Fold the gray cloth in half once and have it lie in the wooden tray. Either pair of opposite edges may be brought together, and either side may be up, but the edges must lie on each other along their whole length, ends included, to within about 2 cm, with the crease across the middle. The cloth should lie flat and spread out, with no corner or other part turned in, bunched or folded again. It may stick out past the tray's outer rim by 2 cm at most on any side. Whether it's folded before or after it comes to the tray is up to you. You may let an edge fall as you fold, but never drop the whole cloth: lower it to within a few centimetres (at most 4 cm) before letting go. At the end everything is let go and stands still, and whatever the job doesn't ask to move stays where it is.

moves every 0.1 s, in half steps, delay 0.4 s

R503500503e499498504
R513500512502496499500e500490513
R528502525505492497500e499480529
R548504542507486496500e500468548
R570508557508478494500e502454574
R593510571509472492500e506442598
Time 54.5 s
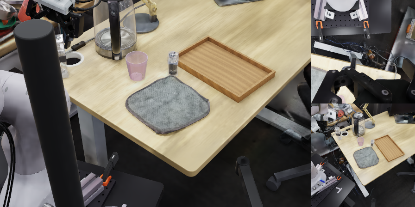C542 R435668495473596495410477538089e412597387

R615516581507468490500e512434619
R632522589506464487500e520432638
R647532593507458485500e531434652
R657542594505454485500e543442660
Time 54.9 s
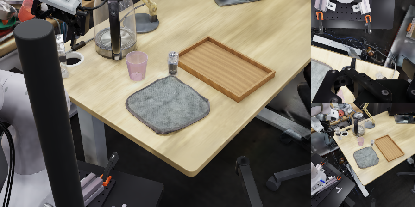C542 R439669500475597498408476531089e412594391

R669552591505450483500e554452665
R674562589503448482500e566464667
R680574582503444484500e577476666
R680582574503444484500e589490661
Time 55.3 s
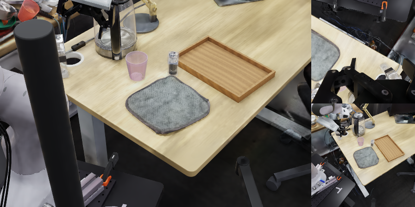C542 R457673512480598501403480513089e415586407

R681592566500442485500e595504653
R675598556500444485500e603516642
R668602547500444487500e604526630
R658602538500446487500e603536615
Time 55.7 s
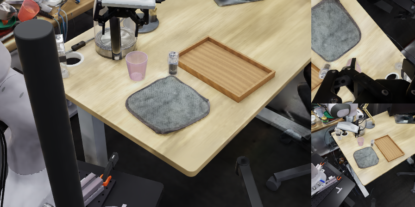C542 R480682524487599502402488488089e423581429

R647600526499450489500e600542598
R635594518499454489500e594544581
R615584512499460491500e584544566
R595570512500464494500e570540551
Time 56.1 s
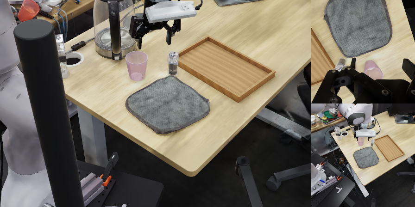C542 R504698531493600501408494461089e436582448

R572552510500472494500e555532538
R551532510499478496500e537524524
R533512510499486496500e522514511
R520498508501490496500
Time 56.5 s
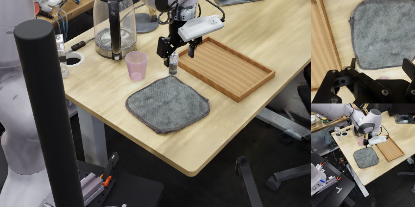C542 R522713532497600500418498443089e449588460

R515492507501492496500
R513490504501494496500
R512492502501494498500
R512492502501494498500
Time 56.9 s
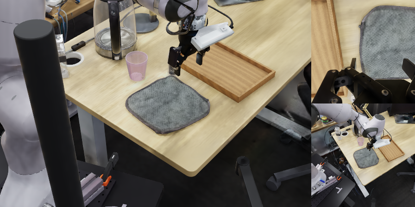C542 R529720533498600500423498436089e455591464

R510494501
R506496500
hold
hold
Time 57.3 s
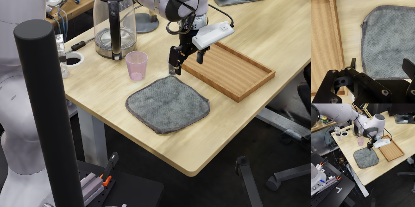C542 R529719534498600500424499435089e455591464

hold
hold
hold
hold
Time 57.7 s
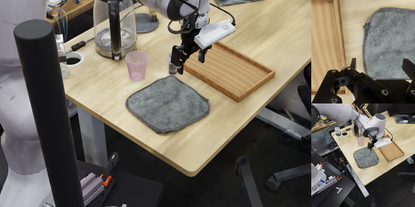C542 R531718534499600501425500434089e456591464

R506528508498500499460
R511556518498500499460
R513558521500500500460
R516574528500500500473
R518576529500500500488
R518572531
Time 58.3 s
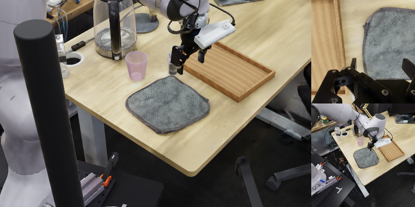C542 R530719534499600500425500434088e456591464

R515556526
R513548521
R510538516
R507534512
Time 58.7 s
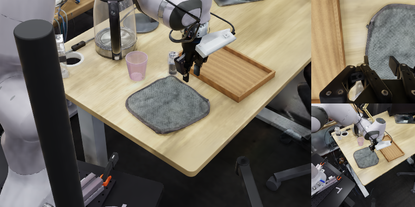C542 R532728536498600500426499433046e460596468

R505530510
R503524509
R503522509
R504522507
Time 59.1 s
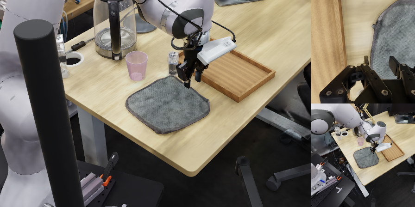C542 R533737538498600500426498433046e465601472

R502522507
R502522507
R502516507
R502510507
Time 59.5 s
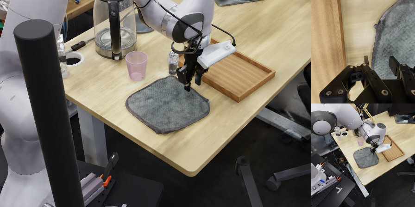C542 R533740538498600500426498433046e466602474

R502506507
R502504507
R502504507501500498460
R501504504501500498460
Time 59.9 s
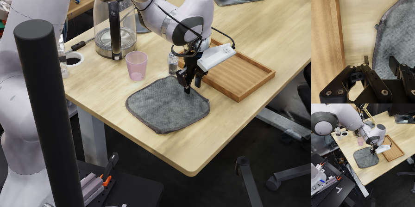C542 R533742538498600500426498433046e467604475

R499502502501500498460
R500502500499500498471
R501500498498500499486
R501500496498502499492
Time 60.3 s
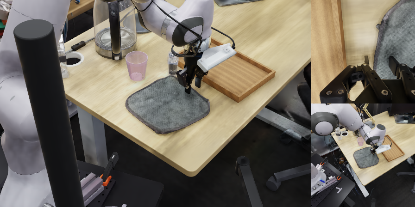C542 R534743539498600500426499433045e467604475

R501500496498502499492
R501500496500502500492
R501500496
hold
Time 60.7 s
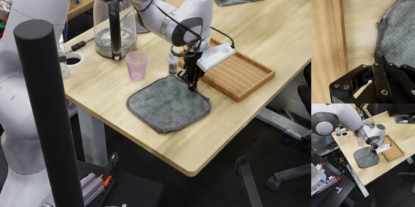C542 R534743540499600501426500432009e467604475

hold
hold
hold
hold
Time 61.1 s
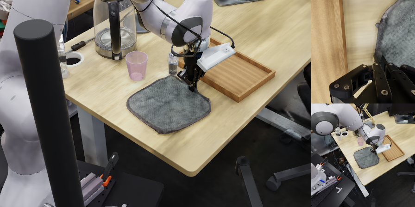C542 R534743540499600500426500432009e467604475

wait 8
R508470494502500499492
R519440491503500497492
R537398488507498492492
R552364489509498490492
R567352506512496487492
R577356522513492485492
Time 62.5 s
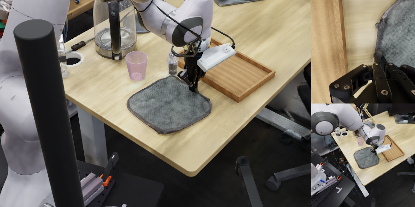C542 R534743539499600500426500433009e467604475

R578386539512492487492
R575418548510492488492
R572444553509492490492
R574466560509492490492
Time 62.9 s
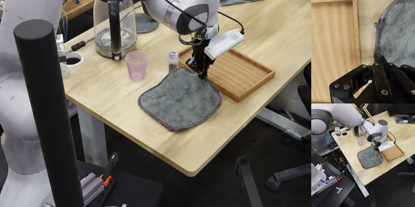C542 R541730540505600505425507435009e464599471

R580480566509492490492
R587490573509492490492
R570496559506492494492
R573498562509492492492
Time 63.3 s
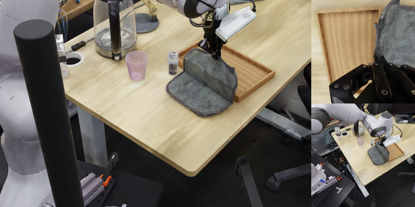C542 R553713547514598513426518435009e463598469

R576494567509494490492
R582490573512494489492
R567490560509494492492
R563498567512494489492
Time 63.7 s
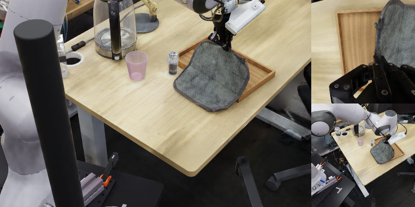C542 R562712555518597516427524435009e467602472

R562504578515494484492
R562508590519494479492
R546508575515494484492
R544516576512494487492
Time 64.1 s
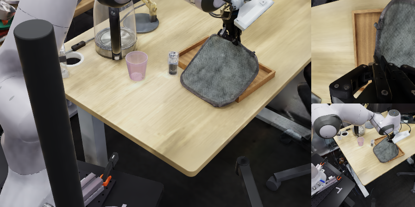C542 R570711562522595520429530436009e472608476

R546522581512496487492
R554524590515496486492
R546520575512496489492
R545526577510498488492
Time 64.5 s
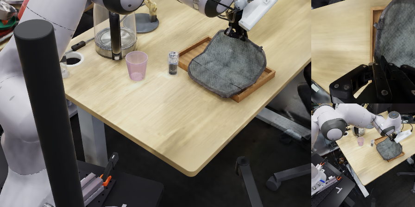C542 R577713571530591528432541438009e475615480

R549528580510498488492
R519506546506500494492
R491488510500500500492
R462472474
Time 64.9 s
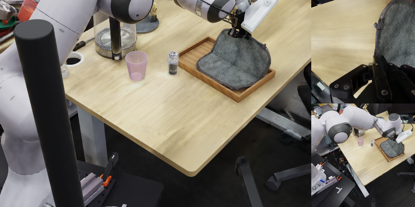C542 R583717580534588533436547440009e478623484

R442460449494500505492
R428458434494500505492
R417470422
R410484418500500500492
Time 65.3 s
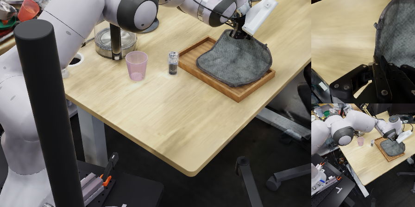C542 R585721586536587535437550441009e480629487

R410496418
R410514418504500495492
R413524421506500494492
R418528427506500494492
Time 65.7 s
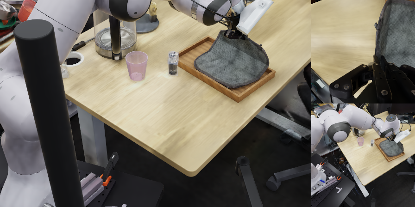C542 R579718581535587534436549440009e477621484

R428536436506500495492
R439536448506500495492
R450530459
R459524469503500497492
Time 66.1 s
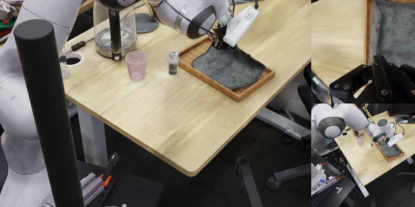C542 R568721569538585536438553442009e472611479

R469512480
R477510487
R482508490
R485508493
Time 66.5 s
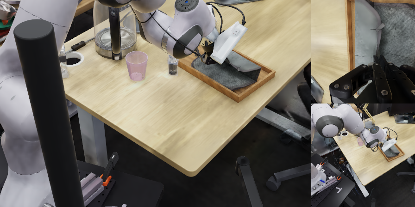C542 R560729562541583538440556443009e471609478

R487510496
R489512496
R488514498
R490516499
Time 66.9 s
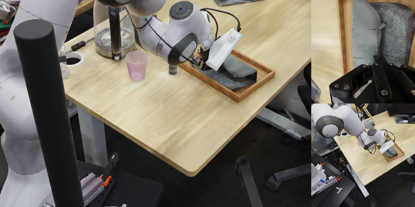C542 R557732559541583539440556443009e471609478

R493512502
R494506505
R496500505
R498496508
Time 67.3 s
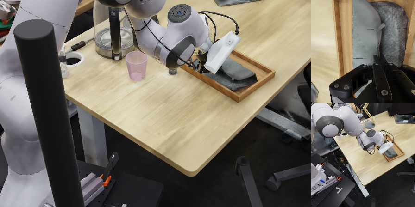C542 R556734558541583538440556443009e471610479

R498496508
R498496508
R498496506
R499496504
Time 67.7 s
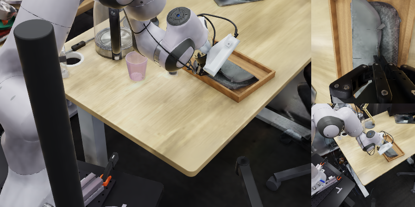C542 R556736557541583538440556443009e471610479

hold
hold
R500498500502500501532
R500498500502500501532
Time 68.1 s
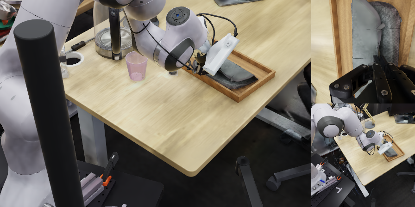C542 R555736558541583539440556443009e471610479

R500498500502500501532
R501500498500500500520
R501500496500500500508
R501500496
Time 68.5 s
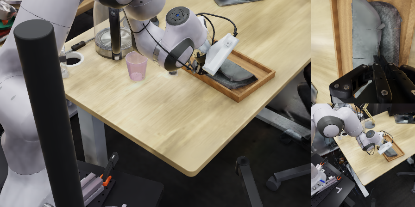C542 R555735558541582539440557443015e471610479

R501500496
hold
hold
hold
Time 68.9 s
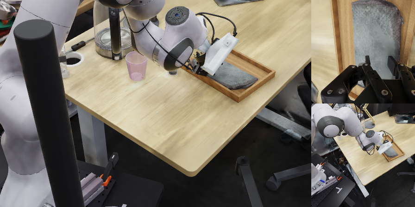C542 R555735559541582539440557444040e471610479

hold
hold
R494476494
R489452488
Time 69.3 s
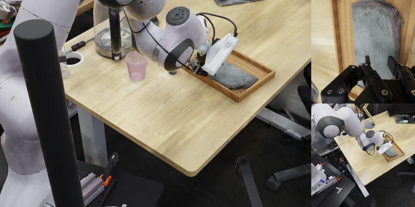C542 R555735558541582539440557444040e471610479

R481420480500498500535
R471396472498498499535
R463378464498498501534
R455370457495498503522
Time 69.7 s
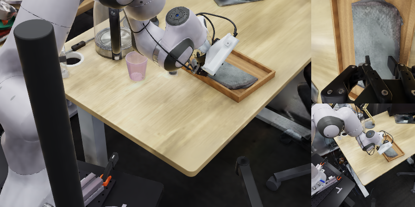C542 R555735558541582540440557444040e471609478

R457382457495498503510
R459396458495498503500
R468434467495498503500
R479468475
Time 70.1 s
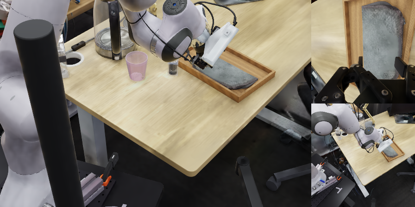C542 R554722557542581541441559445070e466602473

R488490484
R495502490
R498502493
R499500496
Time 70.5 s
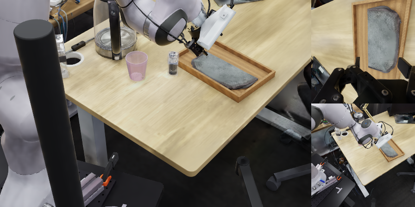C542 R549707553542581541441559445075e457593465

R499498498
R501496498
R500494500
R502492501
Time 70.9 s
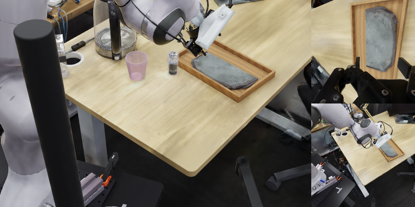C542 R548707552542582540441558444075e456592464

R502494501
R502496501
hold
hold
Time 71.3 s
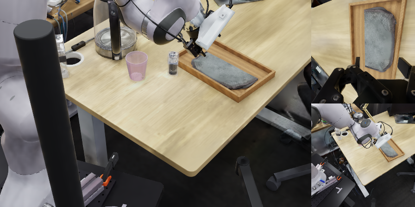C542 R548707551541582540440557443075e456592464

hold
hold
hold
hold
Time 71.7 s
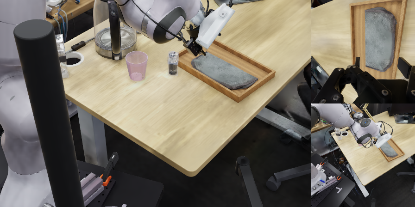C542 R548706551541582540441557443075e455591464

hold
hold
hold
hold
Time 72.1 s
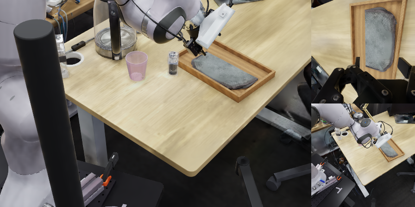C542 R548706551541582540440557443075e455591464

hold
hold
hold
hold
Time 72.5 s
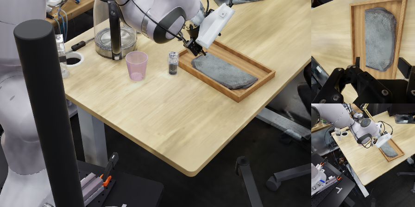C542 R548706551541582540440557443075e455591464

done
